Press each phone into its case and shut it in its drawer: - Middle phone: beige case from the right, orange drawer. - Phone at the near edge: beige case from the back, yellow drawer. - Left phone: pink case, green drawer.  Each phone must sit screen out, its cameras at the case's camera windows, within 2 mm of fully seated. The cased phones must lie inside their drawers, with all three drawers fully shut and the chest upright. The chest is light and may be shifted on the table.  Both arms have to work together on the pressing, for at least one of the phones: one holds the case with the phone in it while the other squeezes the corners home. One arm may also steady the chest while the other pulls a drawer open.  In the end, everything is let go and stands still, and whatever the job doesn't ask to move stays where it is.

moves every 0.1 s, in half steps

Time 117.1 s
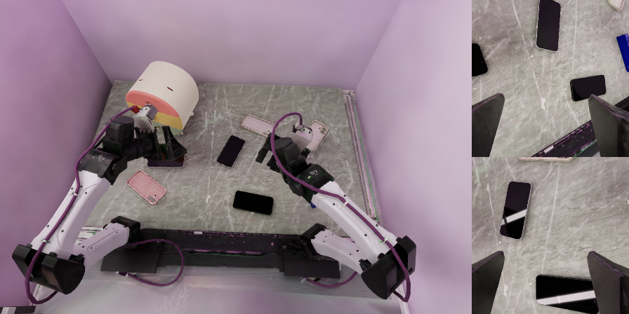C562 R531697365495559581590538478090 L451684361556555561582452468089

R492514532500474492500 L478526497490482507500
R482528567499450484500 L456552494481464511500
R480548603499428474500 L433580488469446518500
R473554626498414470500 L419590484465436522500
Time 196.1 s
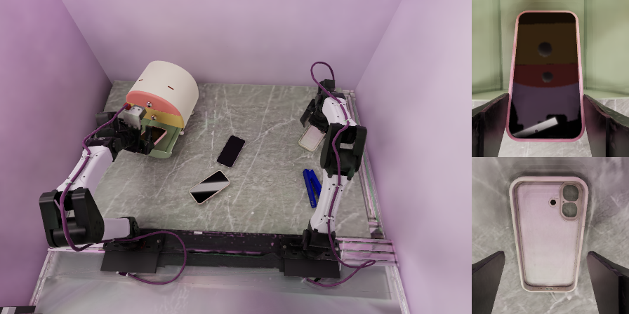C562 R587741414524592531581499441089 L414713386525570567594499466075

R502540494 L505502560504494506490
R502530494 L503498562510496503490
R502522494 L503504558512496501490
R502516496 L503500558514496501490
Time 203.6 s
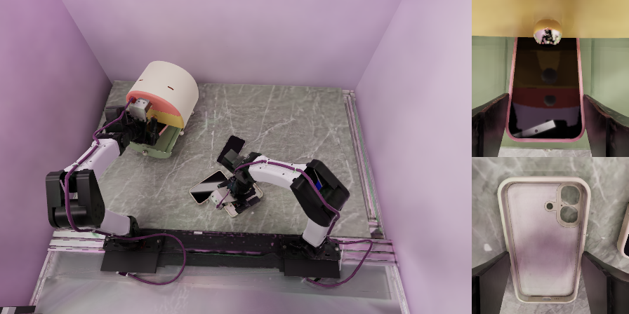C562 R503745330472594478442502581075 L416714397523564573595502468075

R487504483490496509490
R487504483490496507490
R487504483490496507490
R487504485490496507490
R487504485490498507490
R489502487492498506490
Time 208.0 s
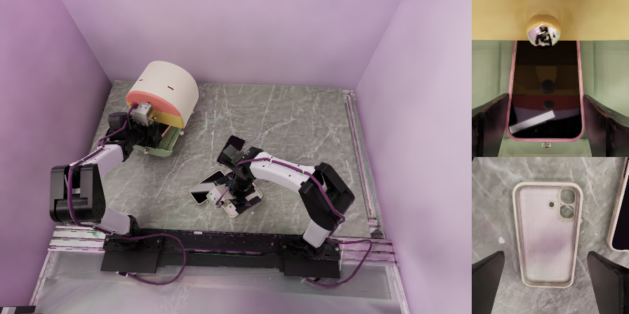C562 R501736328470592474440503580089 L417719399526558577594501467075

R492500534500548500500 L500502496498498500516
R491500553500574500500 L500502496498498500514
R492498569500592500500 L498502496
R490498577500600500500 L490482470
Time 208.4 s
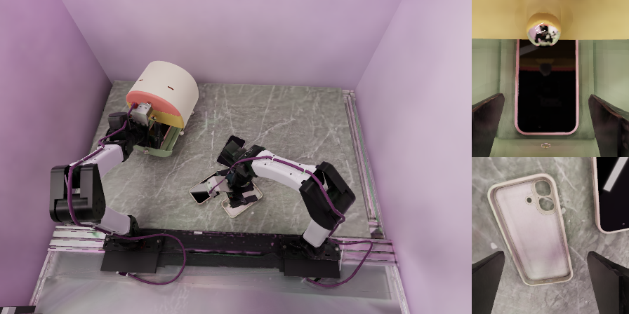C562 R499736334464592484465502594089 L417720398526559577595501467089

R488498581500604500500 L485460447496500502500
R486500581500606500500 L480436427500500500500
R488500581500608500500 L474420423
R490500581500608500500 L473450411520506495500
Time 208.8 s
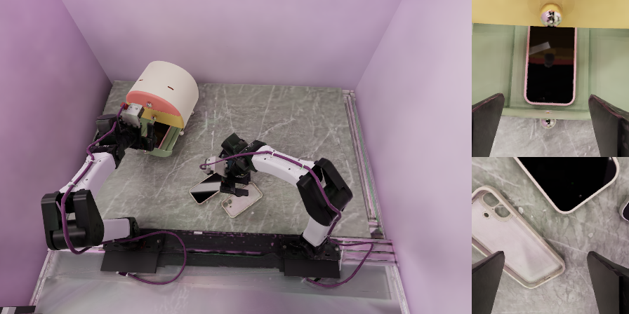C562 R497736345462593499504502600089 L414709391523556579596502471089

R490498583502610502500 L474484397534510490500
R493498585502610502500 L483542417535510488500
R493498585502610502500 L492560458540510492500
R495496584504610502500 L514548533538512496500
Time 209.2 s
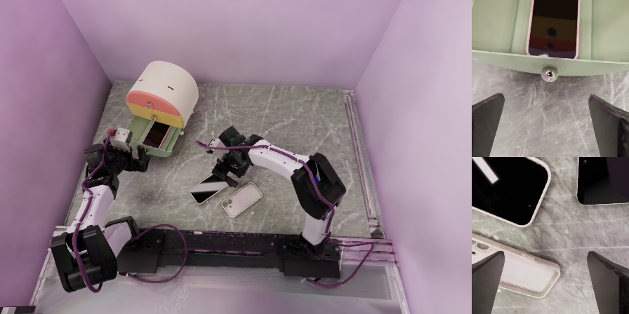C562 R495736358468593518553502585089 L409716374524545586596499474089

R497496584504612502500 L520534575534510498500
R498498582504612502500 L526498615534508500500
R500498582504612500500 L531472632534504500500
R506500578504612498500 L528448643538500502500
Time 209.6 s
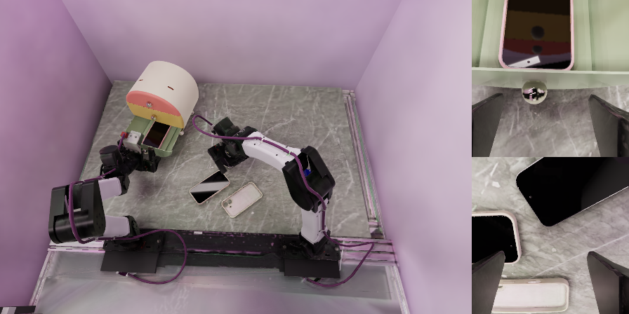C562 R493735371479593532586502551089 L415728383530544585595496468089

R512502573502612496500 L523434657540496502500
R518504569500612496500 L518436645538494500500
R522504567500612494500 L515438633534494500500
R526504565500612492500 L510442610530496500500
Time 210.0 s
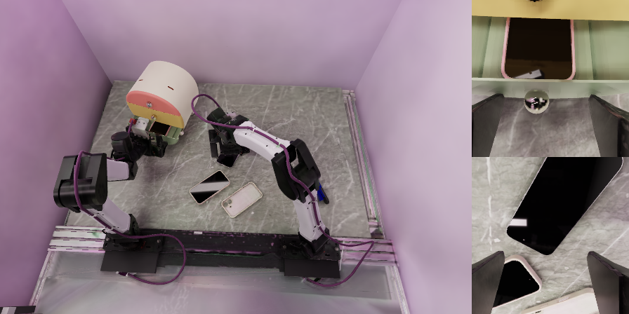C562 R492734383495593538600502507089 L419727399531538587595498468089

R527504559499612490500 L507448594526496501500
R527506551500594492500 L506454582522496501500
R528506541500578492500 L508460578518496501500
R533506522499554490500 L505462564518498501500
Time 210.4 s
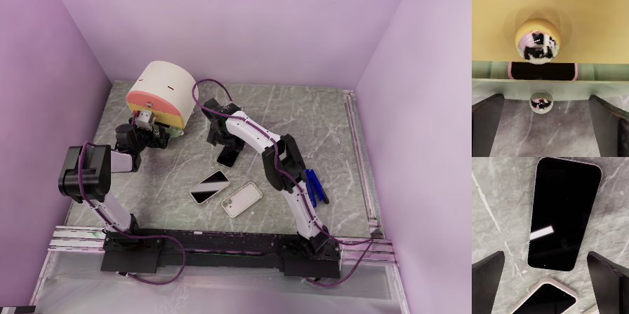C562 R493734392510593536595503468089 L421725407530535589595499468089

R533506512499536490500 L501464550516498501500
R532506502501522490500 L498468536514498501500
R528506502501516490500 L498470532514498501500
R526506507503512490500 L498470532514498501500
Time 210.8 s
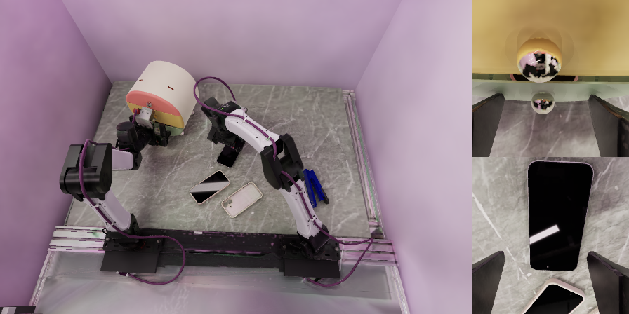C562 R494734392513593534592502461089 L421724408530534589595499468089

R526506507503510490500 L498470532514498501500
R522504507502508492500 L500472528514498501500
R518506505502506494500 L499478520510498501500
R512506501 L499482514508498500500
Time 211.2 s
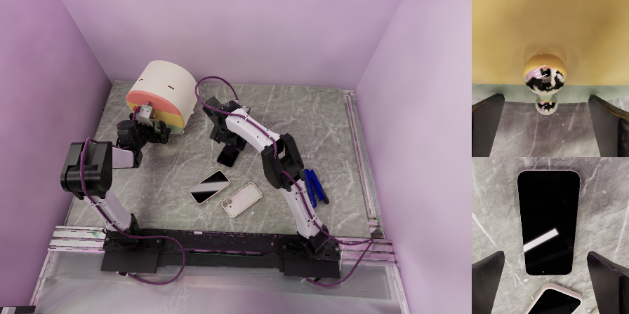C562 R497734393518592535590499456089 L421723411529531590595501469089

R504506500 L499482510508500500500
R500506496 L499484510506500500500
R498506496 L500488506
R498506496 L500492504
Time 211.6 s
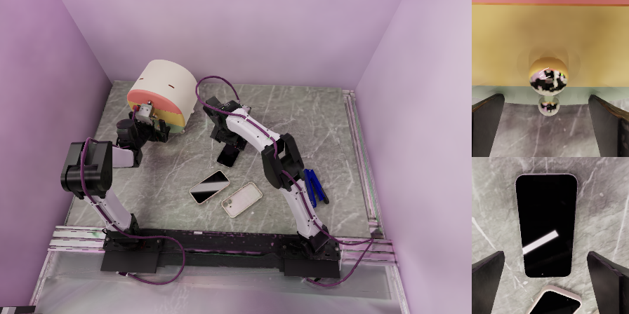C562 R498734393518592535590499456089 L421721412529530591595501469089

R498506496 L500496502
R498504496
R498502496
hold
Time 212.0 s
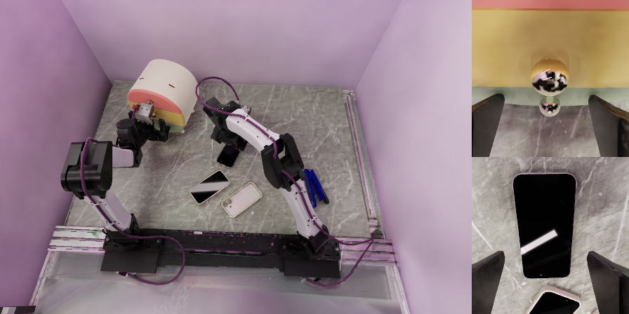C562 R498735393519592535590498456089 L421720413529528591595502470089

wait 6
R496516504 L490500462
R494534508502498504500 L482496427
R496540508 L476468399486502503500
R496540506 L473444379472502504500
R491530511502498504500 L481428401470504506500
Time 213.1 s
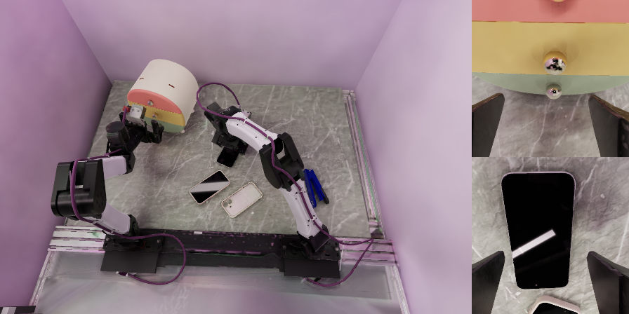C562 R499740392520592534590497456089 L417711405527525593596503471089

R489524513504498506500 L489450410464506506500
R491524511502498504500 L497508436462506504500
R494528506 L499556450460506502500
R494520506 L502580458464506500500
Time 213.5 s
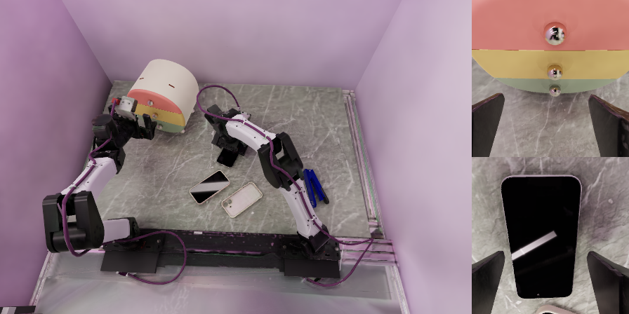C562 R499744392519592534590498456089 L416694399527526593596505471089

R494512506 L502572464470504500500
R494506506 L502558470478504501500
R494502506 L502554472480504501500
R494502504 L503552474480504501500
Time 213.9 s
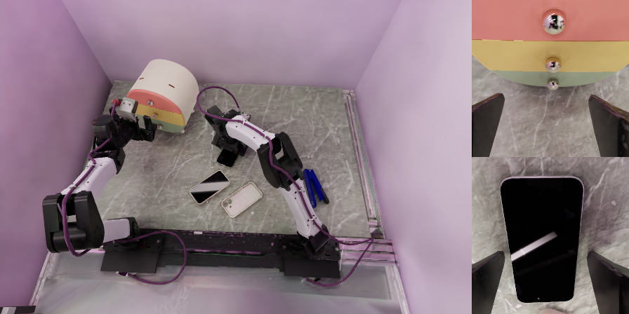C562 R498745393519592535590498456089 L416697398527530591596503471089

R496502504 L503552474480504501500
R496502504 L503550474482504501500
R498502502 L501542478484504501500
L501534482488502501500
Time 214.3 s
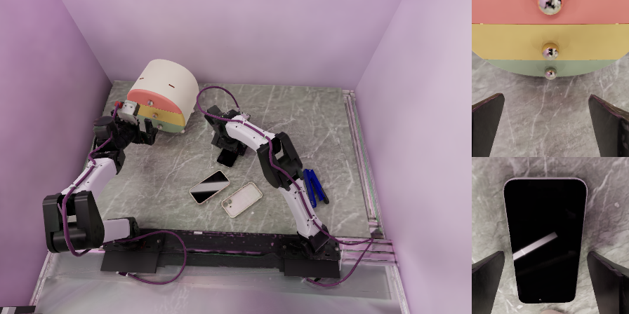C562 R498745393518592535590499457089 L416701396528536589595502469089

L501520490492500500500
L502510496
hold
hold
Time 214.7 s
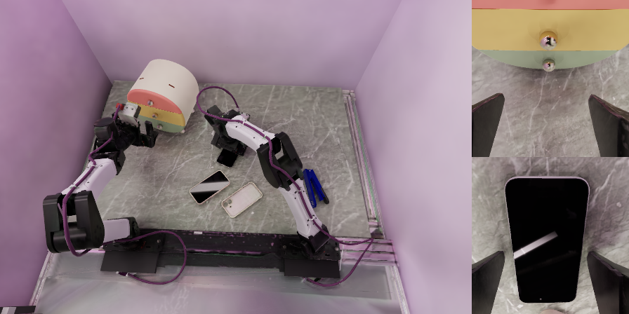C562 R498746393518592535590499457089 L416704395528539588595501469089

hold
L500498502
L500498502
hold
L498496504
L498496504
L498496504
L498496504
L498496504
L498496502
L498496502
L500496502
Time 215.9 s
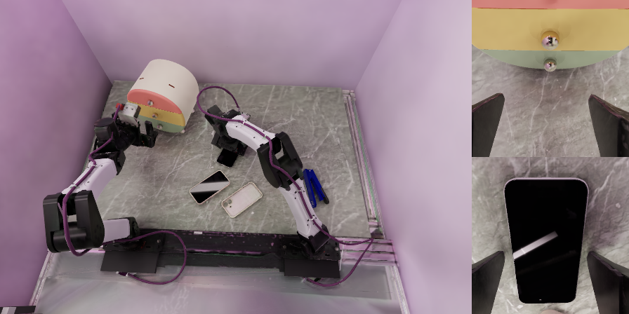C562 R498746393518592535590499457089 L415704395528539588595502470089

hold
L507502526502500498460
L517508551504500498460
L524512565502500498465
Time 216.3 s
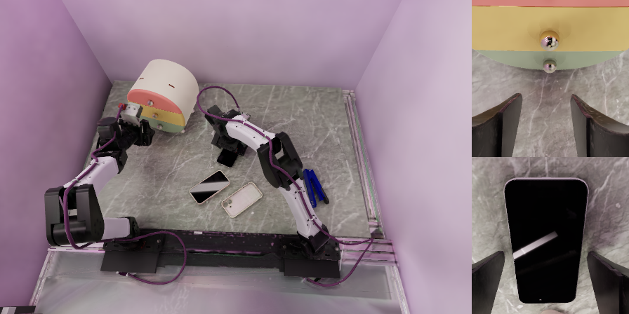C562 R498746393518592535590499457089 L416706397528540588595502469052

L526498571504500500493
L518474569510498499500
L514462565514496499500
L511468559512496497500
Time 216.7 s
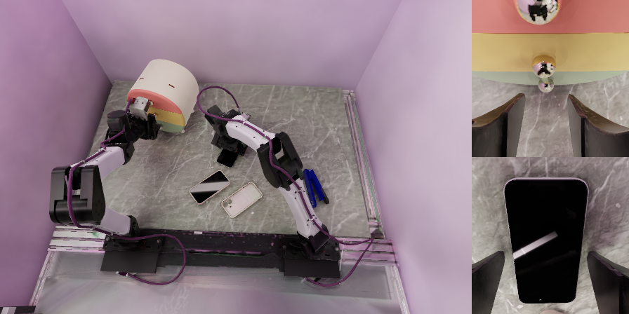C562 R498746393518592535590499457089 L420710406528541587595502469045

L511474553508498498500
L508476542506498498500
L506474530506498498500
L503474518506498498500
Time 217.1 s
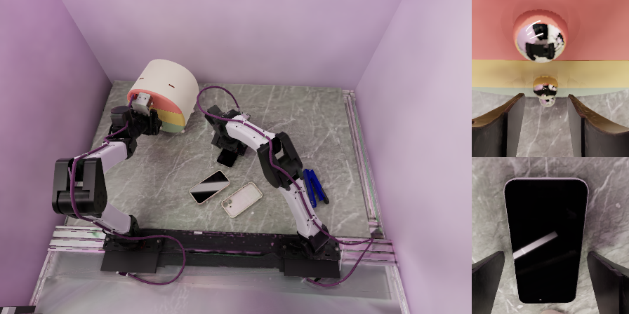C562 R498746393518592535590499457089 L421710410528541587595502469045

L503474514506500498500
L503474514506500498500
L503474514506500498500
L503478512
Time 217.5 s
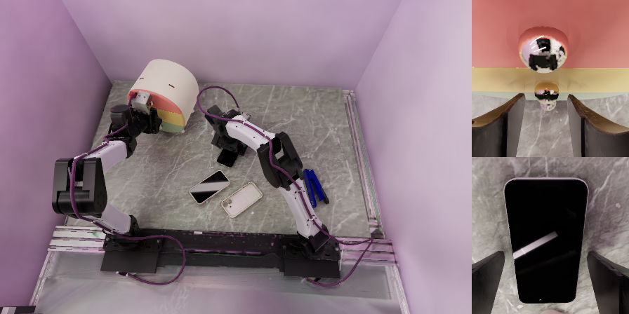C562 R498746393518592535590499457089 L421708411527539588595502470045

L502486508
L502494502
hold
hold
hold
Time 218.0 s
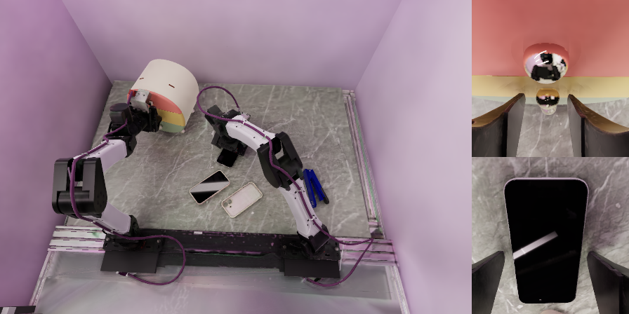C562 R498746393518592535590499457089 L421707412527538588595502470045

L502500498500500500463
L502500498500500500463
L502500498500500500474
L498500500500500502486
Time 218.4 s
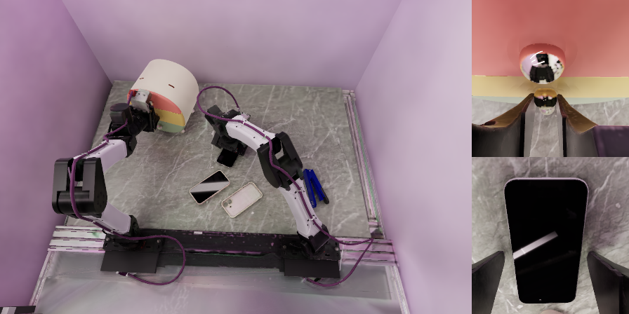C562 R498746393518592535590499457089 L421707412528538588595501469023

L498500500500500502486
L498500500500500502486
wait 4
L490502468
L483502439
L473504407
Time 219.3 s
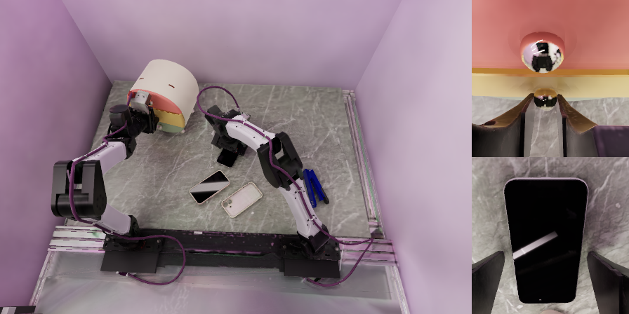C562 R498746393518592535590499457089 L421707408527538588595501470023

L470504387
L468506388498506500490
L470508389498506500490
L470506399
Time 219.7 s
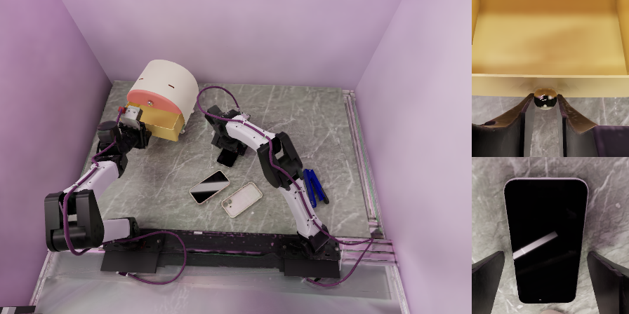C562 R498746393518592535590499457089 L416707392527539588595501470023

L473504409502504500490
L483502439
L492504466
L497502488
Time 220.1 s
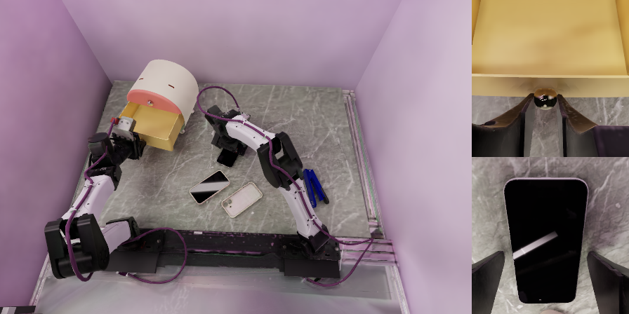C562 R498746393518592535590499457089 L413706383527539588595501470023

L500502494
L500502494
L500502494
L500502496
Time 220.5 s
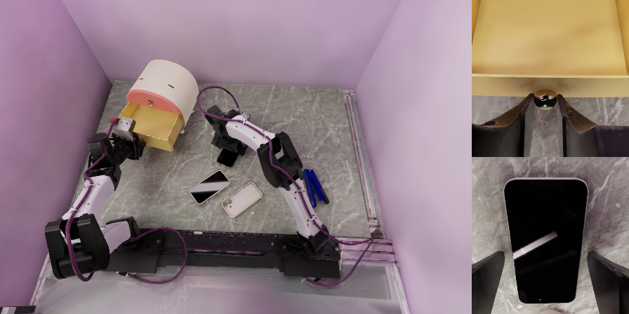C562 R498746393518592535590499457089 L413707383527539588595501470023

L502502496
hold
hold
hold
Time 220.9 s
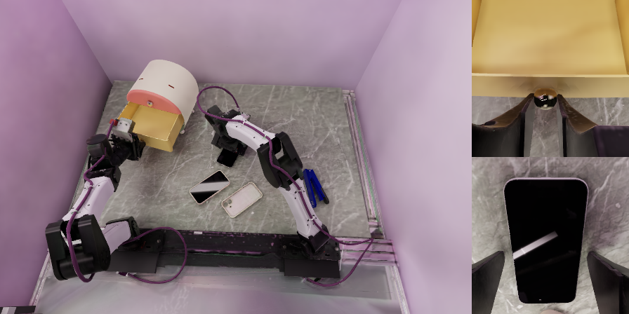C562 R498746393518592535590499457089 L413707383528538588595501469023

hold
hold
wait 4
L502502500500500500540
L502502500500500500540
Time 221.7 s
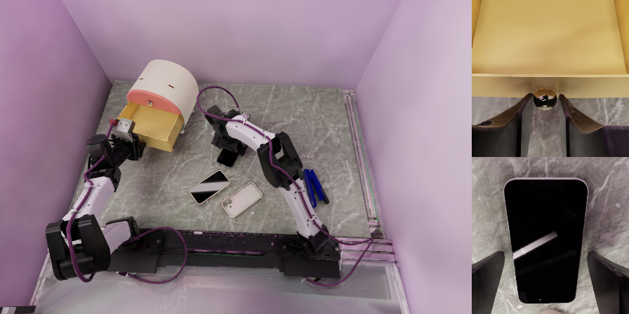C562 R498746393518592535590499457089 L413706383528537589595502469043

L502502500498500500540
L498504498498498500531
L496504498496498498527
L496504498496498498517
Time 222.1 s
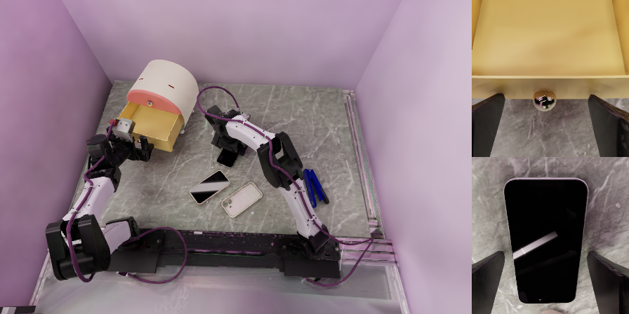C562 R498746393518592535590499457089 L413706383529536589595502469089

L498504498
L500504498
L500504498
hold
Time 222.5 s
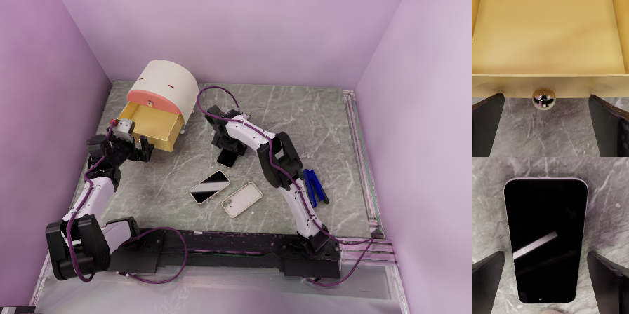C562 R498746393518592535590499457089 L413707382529537588595502469089

L496502470
L493502440496502500500
L528512424494512502500
L568532418490524505500
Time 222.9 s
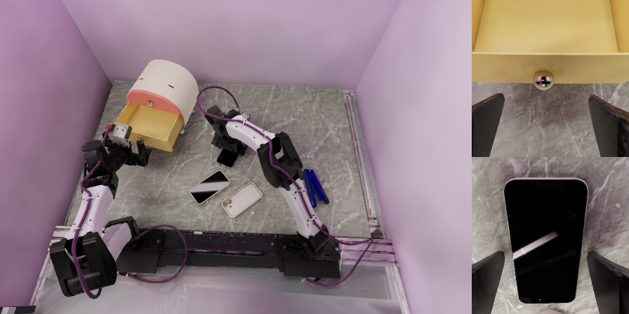C562 R498746393518592535590499457089 L412704377527536589595502470089

L612558422484536507500
L630576421478540507500
L624574425481536511500
L614566432483528511500
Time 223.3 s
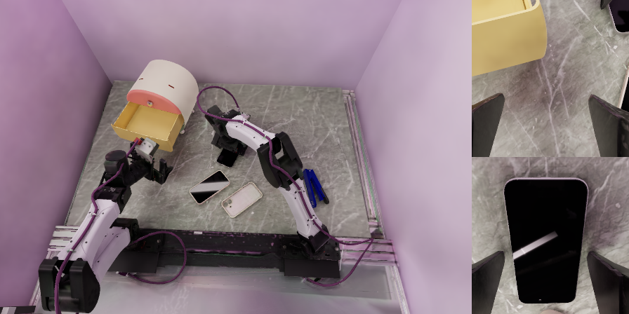C562 R498746393518592535590499457089 L434711365548541577584503446089

L611562436485524511500
L609560440484522509500
L605556446486520509500
L606550456490518507500
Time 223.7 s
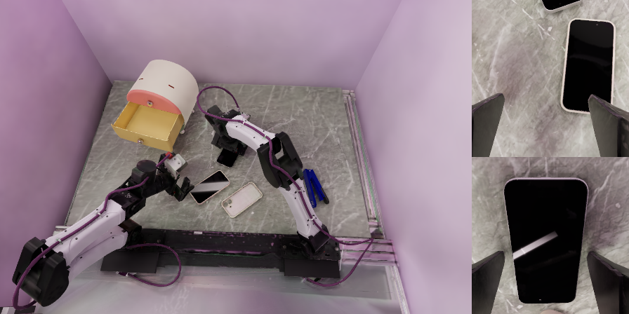C562 R498746393518592535590499457089 L456719352563550559567503426089

L588542465494512506500
L575530476498510502500
L542506498
L521490515508492492500
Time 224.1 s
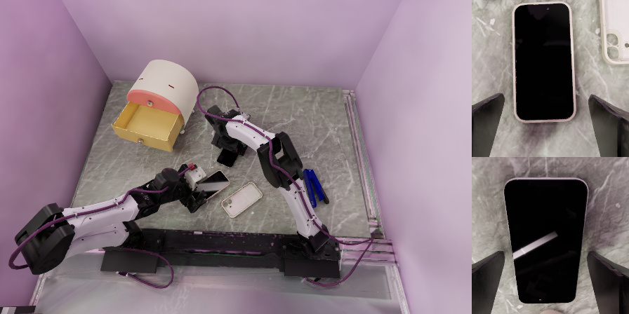C562 R498746393518592535590499457089 L470729343567559546556501417089

L509482522508488492500
L505484520506490494500
L503488516506490494500
L503488516504492496500
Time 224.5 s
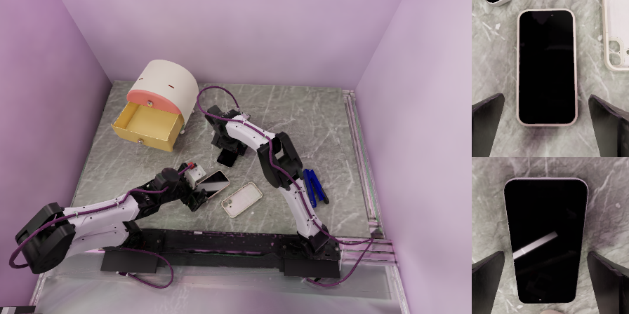C562 R498746393518592535590499457089 L470728345566557548558501419089

L503488514504492496500
L502494508502496498500
L502496506
L502496504
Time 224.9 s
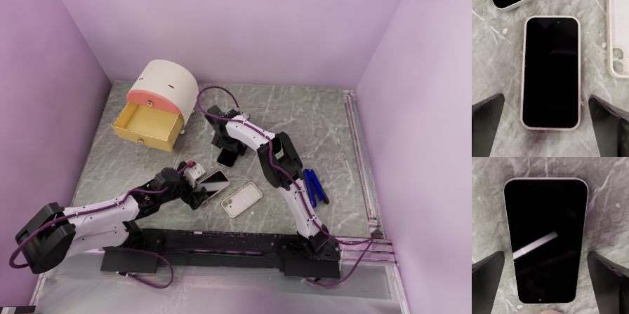C562 R498746393518592535590499457089 L470727346566556551560502420089

hold
hold
hold
L519506509502502498500
L537512518504502496500
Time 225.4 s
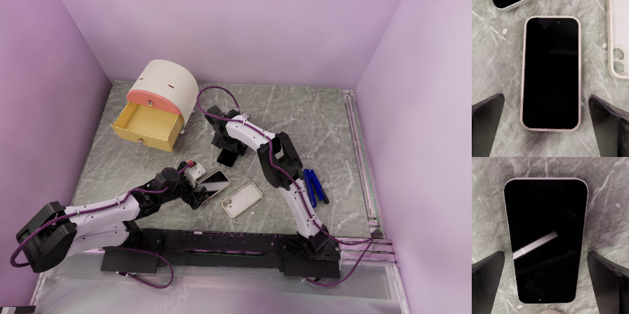C562 R498746393518592535590499457089 L470727346566556551560502420089

L537520518502502496500
L533516516504502496500
L525500517508502492500
L521500515507500490500
